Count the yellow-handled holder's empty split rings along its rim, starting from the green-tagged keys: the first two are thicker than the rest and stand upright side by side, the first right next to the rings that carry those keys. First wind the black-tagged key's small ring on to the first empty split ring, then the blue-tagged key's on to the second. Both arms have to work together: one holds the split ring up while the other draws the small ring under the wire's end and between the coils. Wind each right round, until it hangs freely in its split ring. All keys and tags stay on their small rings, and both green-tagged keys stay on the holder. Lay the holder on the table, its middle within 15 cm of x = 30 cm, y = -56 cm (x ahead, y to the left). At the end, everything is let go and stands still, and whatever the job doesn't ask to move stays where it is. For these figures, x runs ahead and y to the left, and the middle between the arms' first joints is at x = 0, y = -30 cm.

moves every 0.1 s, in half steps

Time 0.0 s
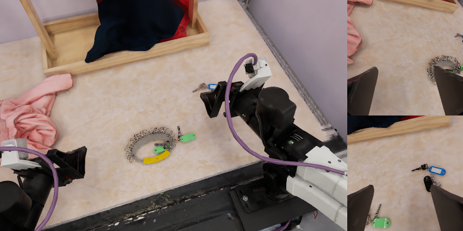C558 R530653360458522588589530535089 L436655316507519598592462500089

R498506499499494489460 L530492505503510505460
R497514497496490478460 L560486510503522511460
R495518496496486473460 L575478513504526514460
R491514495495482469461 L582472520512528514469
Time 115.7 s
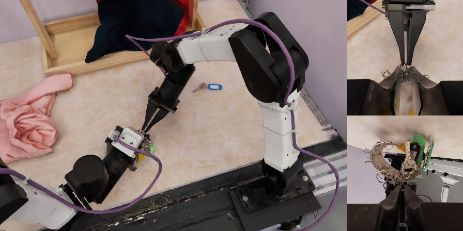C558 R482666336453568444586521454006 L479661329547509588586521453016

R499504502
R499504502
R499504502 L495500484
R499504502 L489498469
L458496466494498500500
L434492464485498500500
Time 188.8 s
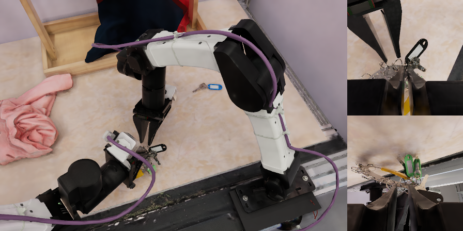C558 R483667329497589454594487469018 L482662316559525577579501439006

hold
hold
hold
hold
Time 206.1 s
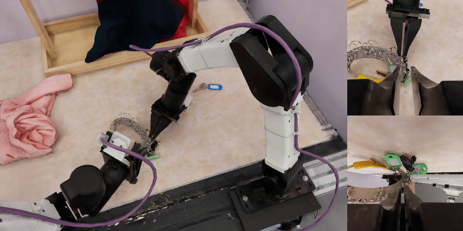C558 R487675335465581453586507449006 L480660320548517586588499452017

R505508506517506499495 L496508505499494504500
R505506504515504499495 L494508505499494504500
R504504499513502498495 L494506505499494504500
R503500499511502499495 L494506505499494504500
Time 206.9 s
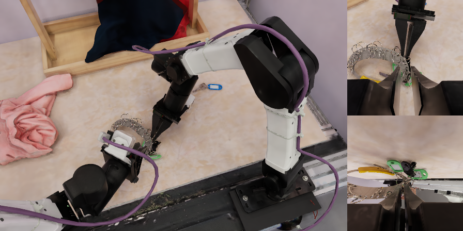C558 R487676336465584458584509447006 L480661321545518588589500454017

R499496496
hold
hold
hold
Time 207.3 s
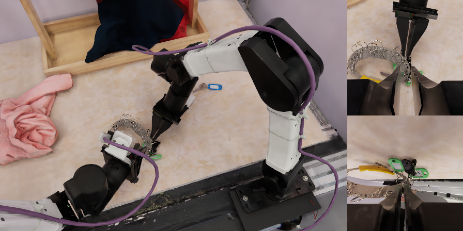C558 R487676336465585461584511448006 L480661321544518588589501455017

hold
hold
hold
L489502513487504508489
L477506526476506517489
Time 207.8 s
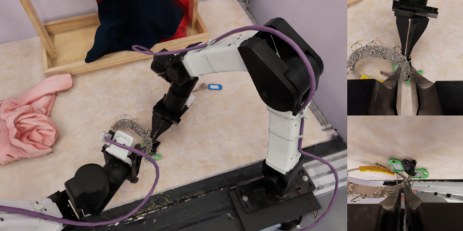C558 R487676336465585461584511447006 L480662321544521587589501455008

L468506536463510524493
L462514534457514528500
L464540520447522536500
L466558508441526540505
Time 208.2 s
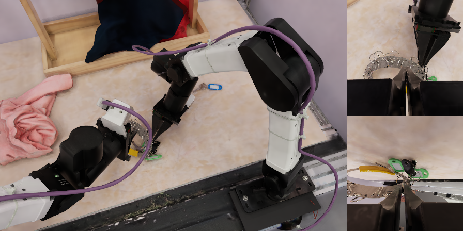C558 R487676336465585461584511447006 L475657331542537583589502454001

L465558504441526540505
L466556502442526538500
L462556501442526538500
L458552499442524536500
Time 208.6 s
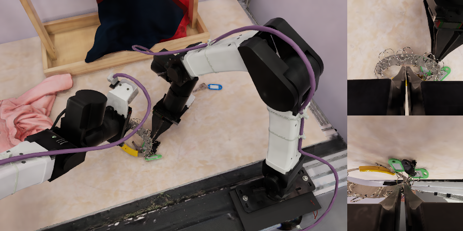C558 R487676336465585461584511447006 L470660338539562568585504448002

L463554499450522530500
L470560495457520524500
L480574490468516515500
L488578490479514508500
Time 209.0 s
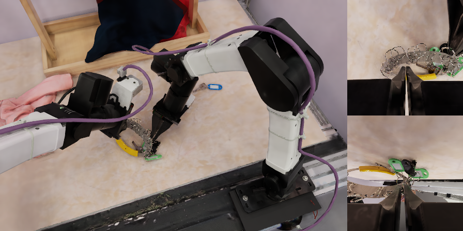C558 R487676336465585461584511447006 L467668340534578553581504442002

L494570492489510503500
L497562497496508499500
L497550497501506496500
R500500500 L497542497501504496500
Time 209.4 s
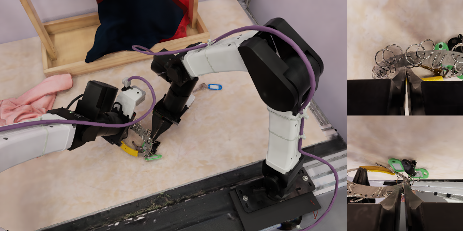C558 R487676336465585461584511447006 L466677339533581549580503441002

R496498501497500501495 L493524487504498495500
R491496501 L490512478504494495500
R487494500497502501495 L484506464502488494500
R485494501495502503495 L478498455501482496500
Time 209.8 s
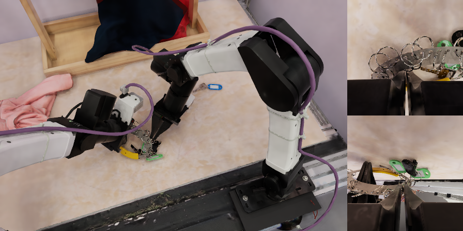C558 R487676335465585461584511447006 L465680336532581549582502443002

R480492502495502503495 L482492452503480497500
R478490504494502505495 L486494452503478497500
R473490504494504505495 L492494453503476497500
R471488506494504505495 L494496454503474497500
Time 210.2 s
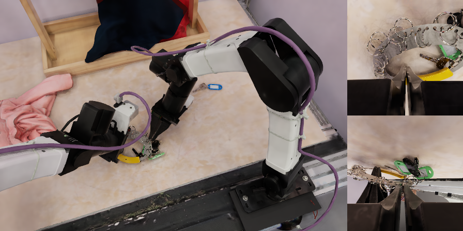C558 R486675335464585460584511447006 L464680328528580553586502450002

R470488507494504505495 L496494455503472497500
R468488507494504505495 L496490455503472497500
R474490509494504505495 L494466467511480493500
R479490506494502505495 L491446476515486492500
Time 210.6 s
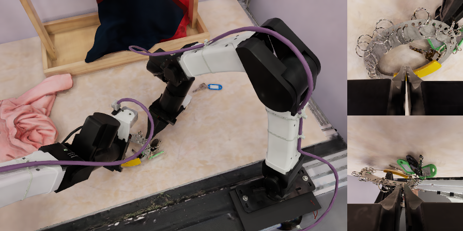C558 R484675335464584460583510446006 L466676323526577558590502457002

R481492507494502505495 L490436484523492488514
R481492507494502505495 L495436490528498486514
R484492505494502505495 L502458488532500485510
R484494505494502505495 L513470493540502481500
